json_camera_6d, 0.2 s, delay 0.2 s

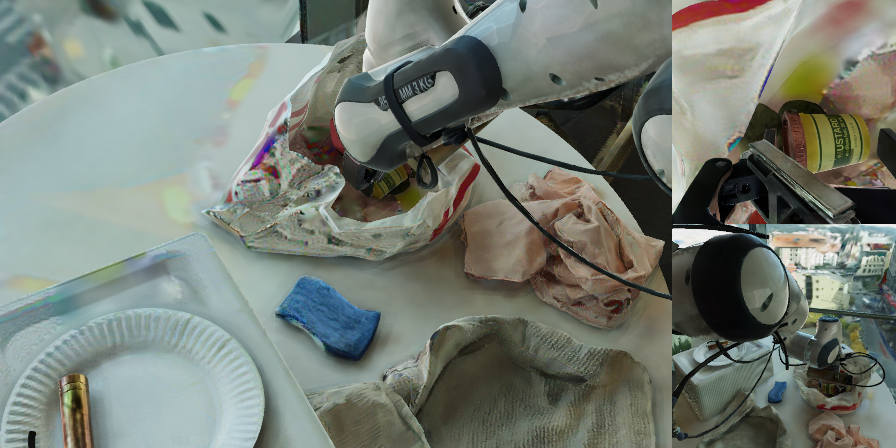R 67 -66 1149, -3 53 85, -73 57 -38, 76. Camera 846, 0 -67 -74
{"arm": {"position": [0.067, -0.066, 1.149], "rotation": [0.682, 0.633, -0.367, -0.731, 0.567, -0.380], "gripper": 0.076}}

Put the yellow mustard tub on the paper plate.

{"arm": {"position": [0.066, -0.067, 1.155], "rotation": [0.673, 0.648, -0.356, -0.739, 0.568, -0.363], "gripper": 0.076}}
